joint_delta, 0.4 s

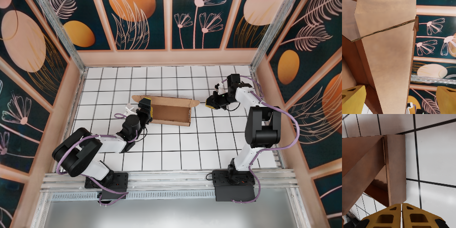R joints 1 100 69 -44 -39 15, 361 -204 114, 20 62 -76, -11 -76 -64, 0. L joints -39 85 20 58 -18 -94, 332 95 173, 92 -37 -11, 11 -1 99, 69. Camera -167 2 965, 49 -1 -87, -2 -100 0

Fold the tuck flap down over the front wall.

L545594577511554508501
